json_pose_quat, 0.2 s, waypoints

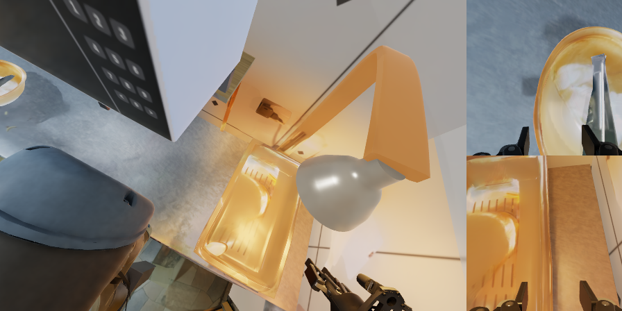R 304 -822 285, 60 9 -80, -1 -99 -11, 54. L 344 689 139, 25 -41 -87, 8 -89 45, 55. Camera 176 -459 772, 56 -1 -83, 39 -88 27
{"right": {"position": [0.304, -0.822, 0.285], "rotation": [0.053, -0.948, 0.023, -0.314], "gripper": 0.054}, "left": {"position": [0.344, 0.689, 0.139], "rotation": [0.223, 0.966, 0.069, 0.115], "gripper": 0.055}}

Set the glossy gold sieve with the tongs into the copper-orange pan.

{"right": {"rotation": [0.052, -0.949, 0.019, -0.310]}, "left": {"position": [0.339, 0.689, 0.112], "rotation": [0.272, 0.955, 0.116, 0.037], "gripper": 0.054}}
